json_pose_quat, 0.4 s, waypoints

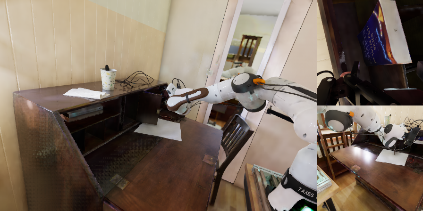R 783 -492 171, 88 -34 -33, -27 21 -94, 88. Camera 353 589 505, 32 -89 -33, -90 -39 17
{"arm": {"position": [0.783, -0.492, 0.171], "rotation": [0.351, -0.430, 0.693, -0.460], "gripper": 0.088}}

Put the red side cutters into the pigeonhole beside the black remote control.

{"arm": {"position": [0.740, -0.492, 0.158], "rotation": [0.320, -0.351, 0.818, -0.325], "gripper": 0.048}}
